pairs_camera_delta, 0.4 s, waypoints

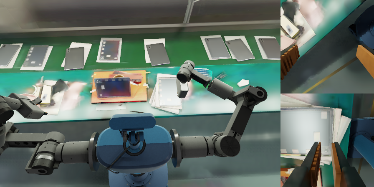R 256 1 1135, 1 50 86, 0 86 -50, 12. L -520 82 887, 4 21 98, 79 60 -16, 68. Camera 1159, -1 -50 -87

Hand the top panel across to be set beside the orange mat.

R: position x=-33 y=+64 z=+77 rotation rx=+0.0 ry=+0.3 rz=+0.6 grip=-1 | L: position x=+0 y=+0 z=+0 rotation rx=+0.0 ry=+0.0 rz=+0.0
